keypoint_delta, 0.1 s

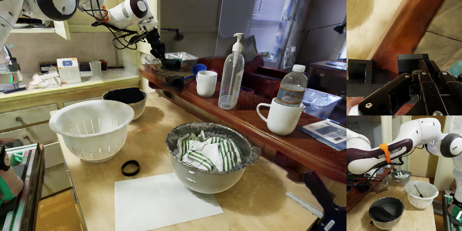R -41 221 1071, 44 90 -1, 36 -16 92, 10. Camera 469, 2 45 89, 100 -4 0

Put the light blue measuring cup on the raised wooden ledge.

R513533513509494498504498478
